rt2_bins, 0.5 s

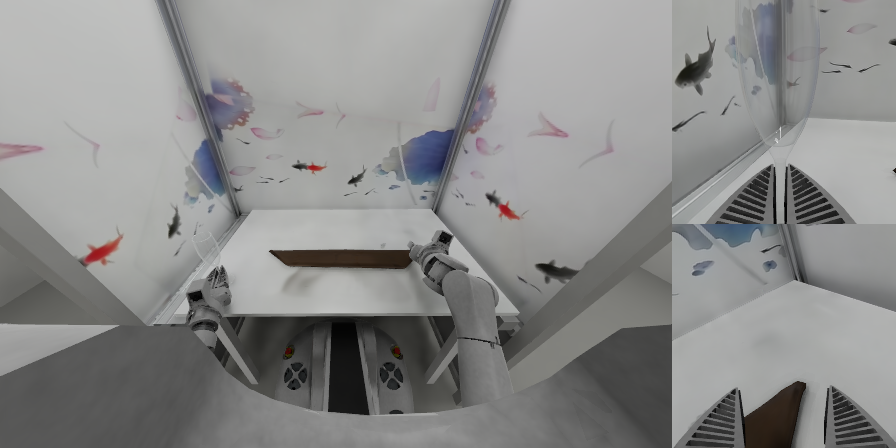R 341 -312 69, 83 -25 -50, -43 -86 -29, 78. L 247 457 54, 94 33 -9, 33 -94 0, 9. Base. Camera -237 23 577, 83 0 -55, 0 -100 -1

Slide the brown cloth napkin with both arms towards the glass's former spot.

0 128 128 128 128 128 128 85 129 126 127 128 128 126 170 128 128 128
